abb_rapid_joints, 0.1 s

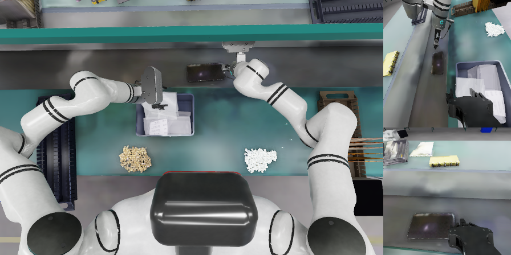R joints 55 101 -126 -63 -143 -61 227, 507 -146 40, 48 3 -88, 6 -100 1, 0. L joints -43 -75 126 97 104 62 -142, 360 117 104, 20 -38 -90, -98 -4 -20, 59. Camera 155 -5 822, 12 2 -99, 0 -100 -2
T_ROB_R: MoveAbsJ [55.1,100.6,-125.9,-62.5,-142.7,-61.0,226.6], vmax, fine, tool0;
T_ROB_R: g_MoveTo 0.0;
T_ROB_L: MoveAbsJ [-42.8,-75.3,126.1,96.6,104.4,62.0,-142.1], vmax, fine, tool0;
T_ROB_L: g_MoveTo 59.4;

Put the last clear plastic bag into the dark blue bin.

T_ROB_L: MoveAbsJ [-42.2,-75.8,125.8,97.0,105.5,62.2,-142.8], vmax, fine, tool0;
T_ROB_L: g_MoveTo 38.4;
